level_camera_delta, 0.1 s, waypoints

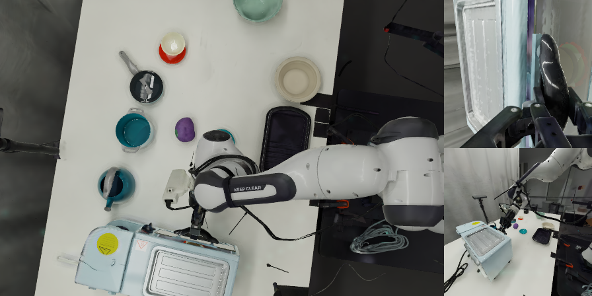R -67 1195 -173, -19 60 -78, 12 80 58, 26. Camera 1378, 1 100 6, 100 -1 0

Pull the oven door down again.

R516521548495499501513
